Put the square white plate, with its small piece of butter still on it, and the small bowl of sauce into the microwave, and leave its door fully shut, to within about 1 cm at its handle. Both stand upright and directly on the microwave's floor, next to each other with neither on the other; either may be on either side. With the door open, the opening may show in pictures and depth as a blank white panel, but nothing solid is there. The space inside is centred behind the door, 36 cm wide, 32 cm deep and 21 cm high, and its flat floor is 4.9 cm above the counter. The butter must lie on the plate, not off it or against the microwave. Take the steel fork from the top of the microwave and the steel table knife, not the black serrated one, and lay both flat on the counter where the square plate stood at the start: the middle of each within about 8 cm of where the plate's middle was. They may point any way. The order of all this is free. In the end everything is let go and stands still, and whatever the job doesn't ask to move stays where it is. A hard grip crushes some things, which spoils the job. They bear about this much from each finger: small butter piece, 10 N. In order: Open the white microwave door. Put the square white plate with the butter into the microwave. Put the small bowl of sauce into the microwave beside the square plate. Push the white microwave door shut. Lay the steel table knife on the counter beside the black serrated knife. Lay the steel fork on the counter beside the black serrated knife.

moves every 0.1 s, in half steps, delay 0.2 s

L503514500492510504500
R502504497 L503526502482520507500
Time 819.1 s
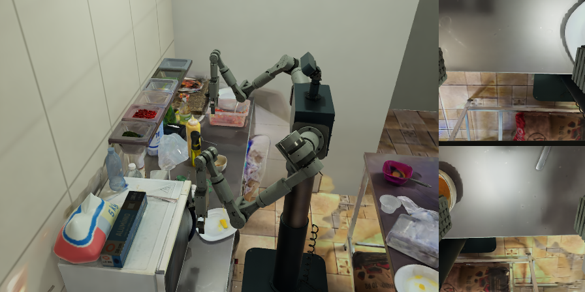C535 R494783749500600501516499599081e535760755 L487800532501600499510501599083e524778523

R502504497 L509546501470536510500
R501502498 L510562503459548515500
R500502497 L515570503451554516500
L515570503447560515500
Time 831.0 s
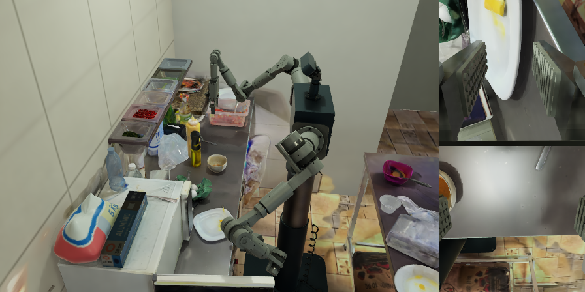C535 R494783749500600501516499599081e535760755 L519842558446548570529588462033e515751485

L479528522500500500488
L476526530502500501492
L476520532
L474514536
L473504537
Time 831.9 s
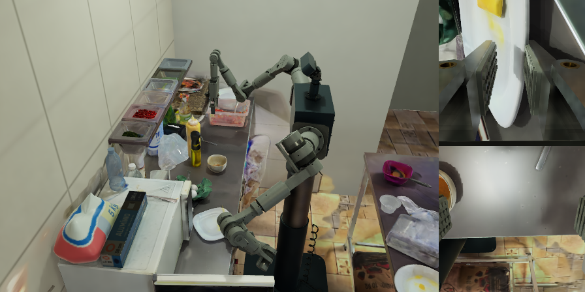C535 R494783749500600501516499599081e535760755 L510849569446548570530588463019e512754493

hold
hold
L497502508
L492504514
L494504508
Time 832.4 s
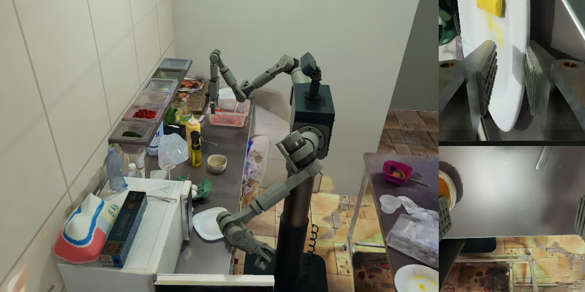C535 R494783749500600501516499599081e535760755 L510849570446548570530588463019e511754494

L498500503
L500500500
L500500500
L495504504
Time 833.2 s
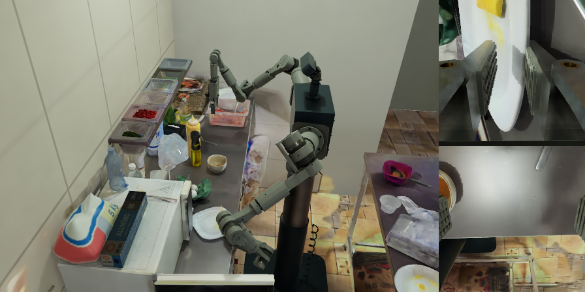C535 R494783749500600501516499599081e535760755 L508849571446547570529588463019e511754495

L500500500500500500489
L500502500500500500483
L500504500500500500493
L512496497508500506493
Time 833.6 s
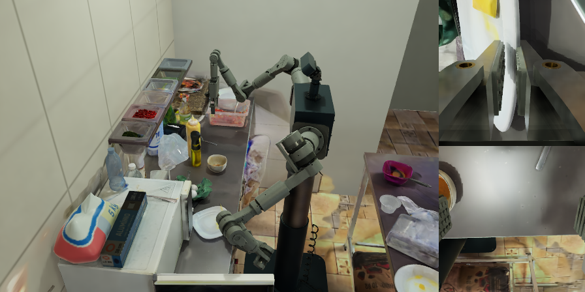C535 R494783749500600501516499599081e535760755 L508849571446547570529588463008e511754495

L522486494516500512493
L533484489521500518494
L541480488526500519495
L548466488521500515500
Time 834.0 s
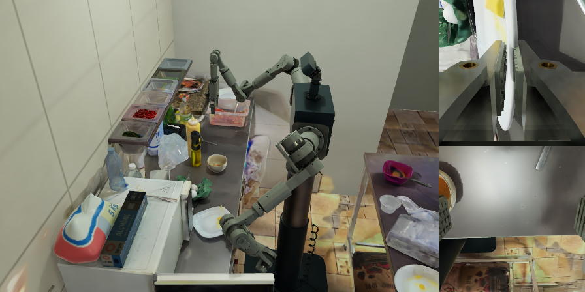C535 R494783749500600501516499599081e535760755 L510847571443537573522593471005e515759495

L548454488518500513500
L536456492513500509500
L528466493508500506496
L514480498
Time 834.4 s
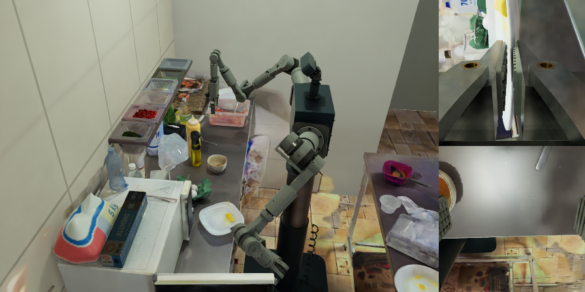C535 R494783749500600501516499599081e535760755 L520839568440519578512598485004e525767493

L503496500
hold
hold
L504494491498488499496
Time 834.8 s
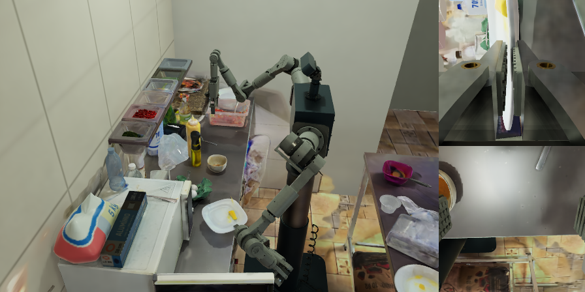C535 R494783749500600501516499599081e535760755 L522836568440515578510599488004e528768491

L509492481497478498496
L516486467498462496496
L522480457498448496496
L520482435498440493496
L512484419498436493496
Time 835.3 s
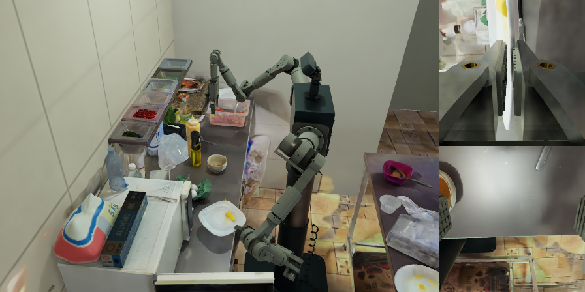C535 R494783749500600501516499599081e535760755 L523833563424517563512599489004e535772490

L500490401498438496496
L489492386500438497496
L469494383500442497496
L452496386500448500496
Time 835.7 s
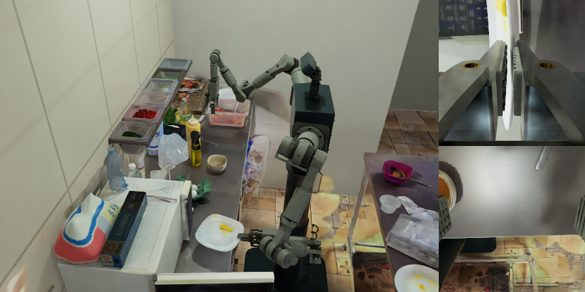C535 R494783749500600501516499599081e535760755 L524829543404520521520598495004e552778487

L425496403500460500496
L409496421500472500496
L392494441500484503496
L383496457499492502496
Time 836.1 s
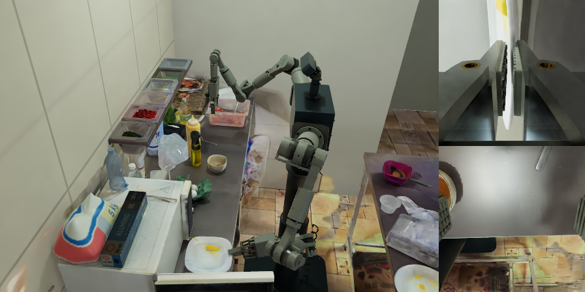C535 R494783749500600501516499599081e535760755 L512829521403521488521598502004e554775482

L374494465
L374494472
L375494478e453456483
L374494482e457460488
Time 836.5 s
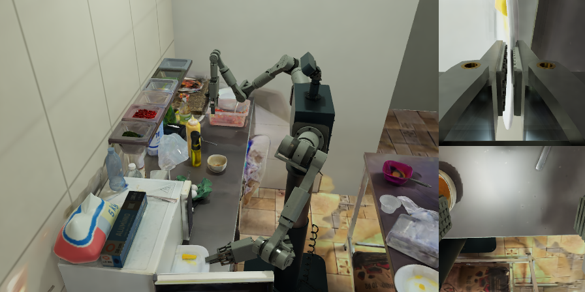C535 R494783749500600501516499599081e535760755 L491829513404522482522598503004e544767477

L375494488
L375494495
L371494497
L371494497
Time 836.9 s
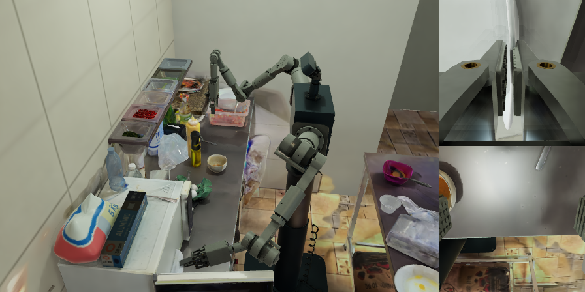C535 R494783749500600501516499599081e535760755 L461830509404522482522598503004e532758476

L395500498501500498496
L412508498503500492496
L444518496503500485496
L468518496504500481496
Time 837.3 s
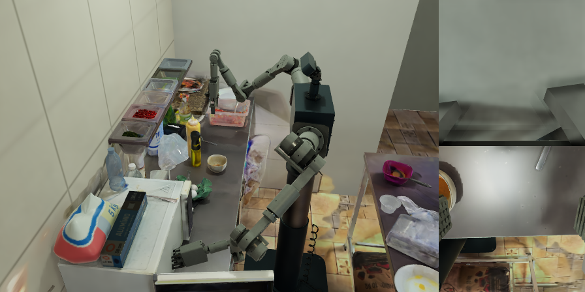C535 R494783749500600501516499599081e535760755 L439831508404523482522597503004e524754479

L485518497504500478496
L494514498505500479496
L498514499504500481496
L498512499503500482496
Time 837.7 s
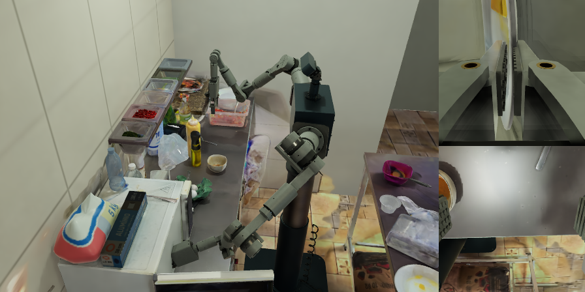C535 R494783749500600501516499599081e535760755 L430834507409537482536593506004e519747478

L500508500503500490517
L498500499501500498516
L500502500500500500515
L500502500500500500505
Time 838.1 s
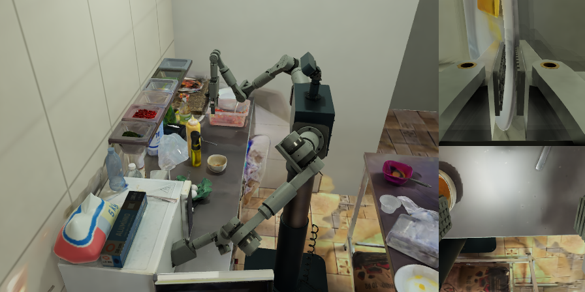C535 R494783749500600501516499599081e535760755 L429836507413546483545589508012e518742476

hold
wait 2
L520500503
L540500507
L564496524504508498500
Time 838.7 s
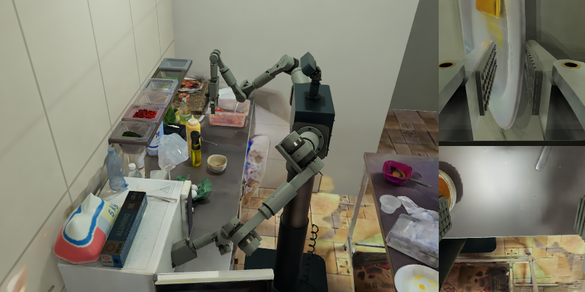C535 R494783749500600501516499599081e535760755 L430836507413546483545589508020e518742475

L576490538508518496500
L590482556515528493500
L597474564519536491500
L600474570520540490500
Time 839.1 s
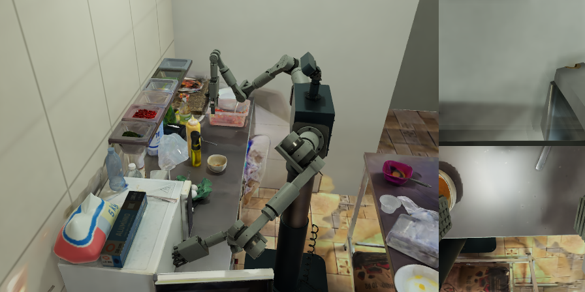C535 R494783749500600501516499599081e535760755 L444834515413548495548588508020e523740470

L598474569520538490500e544456450
L592472574525532486500e539456457
L585470580530528480500
L573468590536520472500
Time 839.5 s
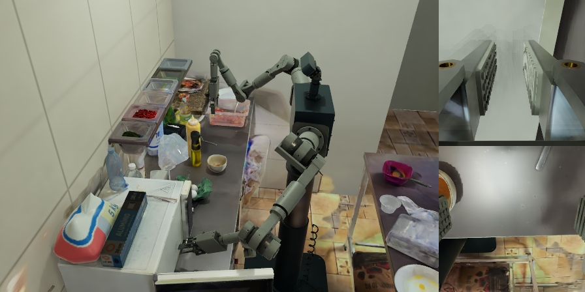C535 R494783749500600501516499599081e535760755 L463830529418553524555583506020e530732461

L561466599540514465500
L547464611545506456500
L535466612547500450500e497496500
L524466619544498453500e494520508
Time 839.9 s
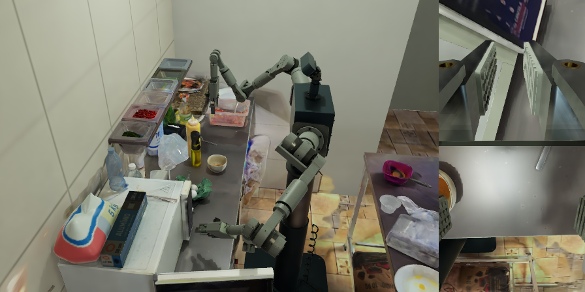C535 R494783749500600501516499599081e535760755 L481824549437558551574565517020e532723456

L520472619540496455500
L516476623534494463500
L512482625527496470500
L514492627519496477505
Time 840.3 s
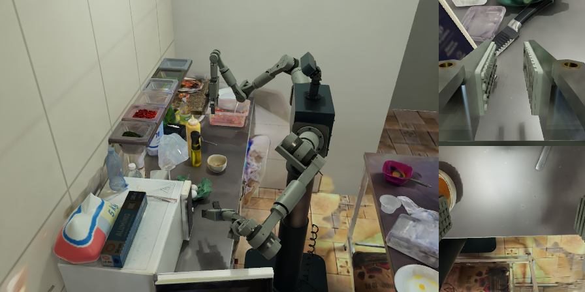C535 R494783749500600501516499599081e535760755 L488817577459557571591520536020e529727460

L510496629513496485505
L513502631505498489506
L510506631e432548616
L506506631500498500506e446550621
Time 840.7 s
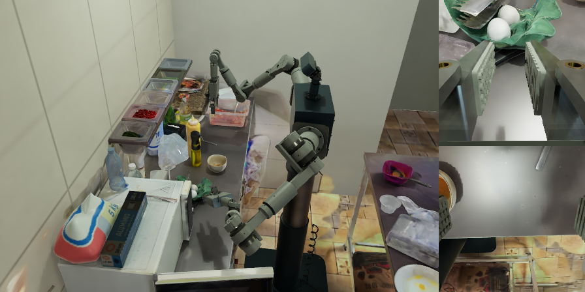C535 R494783749500600501516499599081e535760755 L489816604464553576591501542023e517738475

L508506632500496497505
L509506633498498499506
L509506633498498499500e475536636
L507506629498498499505e490532629
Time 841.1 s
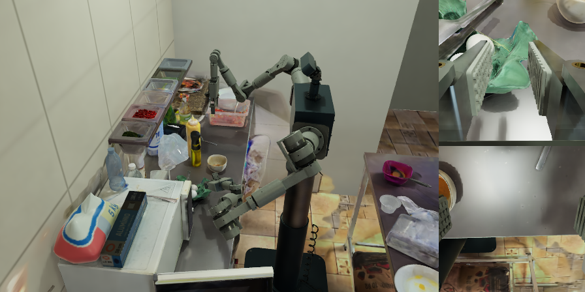C535 R494783749500600501516499599081e535760755 L490818631462555575589499545027e504747502

L506504631500496500500
L507504629500498500506
L508506632498498499505
L504508627498496499506
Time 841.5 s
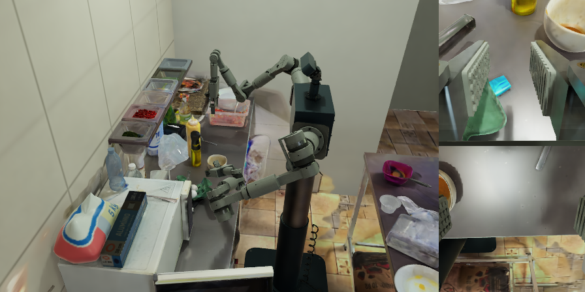C535 R494783749500600501516499599081e535760755 L490821658460556573588499548030e502753530

L503512621e537514619
L495532595499498502500e544524589
L486548569
L494544545
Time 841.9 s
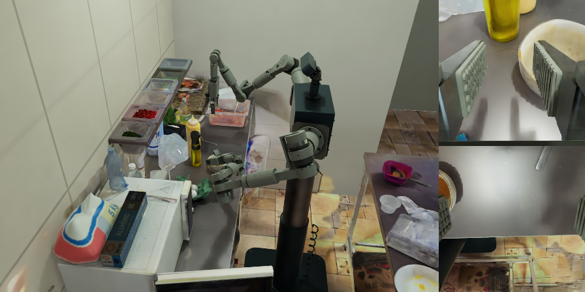C535 R494783749500600501516499599081e535760755 L489824683459557571586500550034e506754555

L491536526
L496520512
L500506503
hold
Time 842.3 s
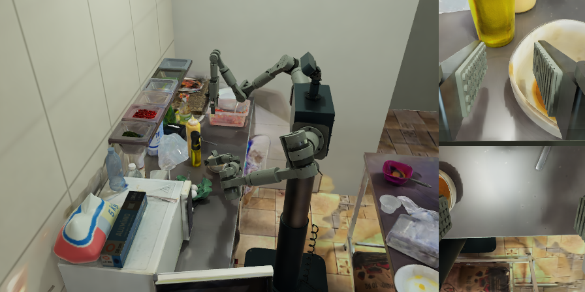C535 R494783749500600501516499599081e535760755 L486832691458557570586500551034e512758565

hold
L497516510
L495532521
L497536525500500500496
L498534523
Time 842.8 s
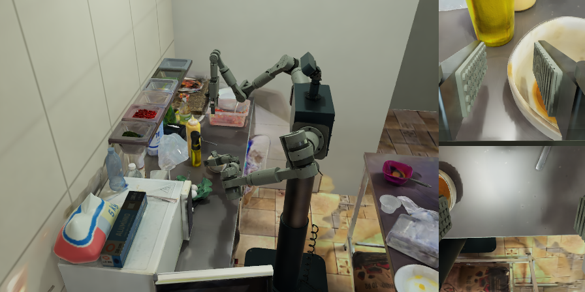C535 R494783749500600501516499599081e535760755 L485834693458557571586500551034e515759567

L495520511500500500466
L500506503500500500469
L500500500500500500482
L502500501500500500490
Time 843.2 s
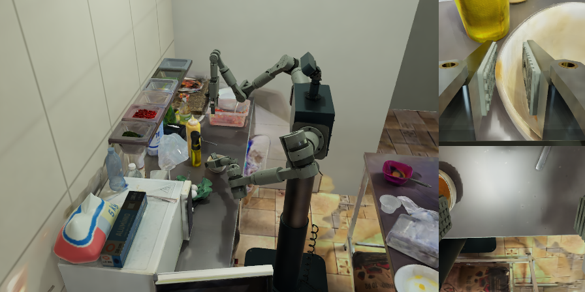C535 R494783749500600501516499599081e535760755 L485840697458557571586500551015e520762571

L500500500500500500490
L500500500500500500490
L508482496
L515466489
L521446485
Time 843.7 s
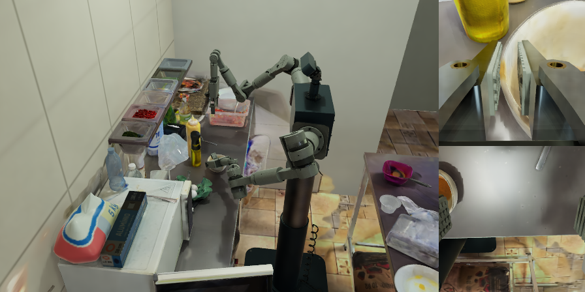C535 R494783749500600501516499599081e535760755 L485840697458557571586500551011e520762571

L520432480
L518442486
L511460491
L504478495
